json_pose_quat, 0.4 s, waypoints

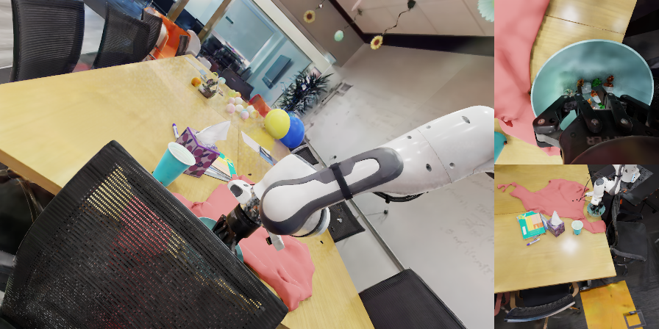R 516 77 24, 0 3 -100, -93 37 1, 36. Camera 178 600 453, 62 -73 -28, -43 -62 66
{"arm": {"position": [0.516, 0.077, 0.024], "rotation": [0.006, -0.559, 0.829, 0.011], "gripper": 0.036}}

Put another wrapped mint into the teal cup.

{"arm": {"position": [0.520, 0.074, 0.014], "rotation": [0.000, -0.558, 0.830, -0.001]}}
